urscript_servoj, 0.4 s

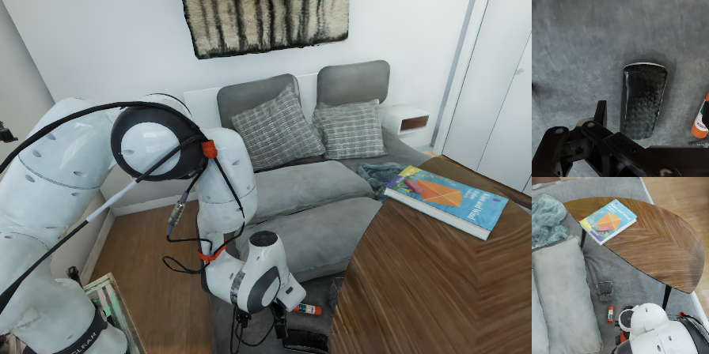R joints -19 46 -10 -133 -41 185 60, 432 -186 -375, 6 -10 -99, 69 72 -3, 88. Camera 137 -508 404, 55 66 -51, 74 -67 -6
servoj([-0.3239, 0.7948, -0.1682, -2.3247, -0.7171, 3.2219, 1.0545])
rq_move(0)

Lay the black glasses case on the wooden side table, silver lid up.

servoj([-0.3303, 0.8683, -0.1711, -2.2628, -0.6942, 3.2536, 1.0684])
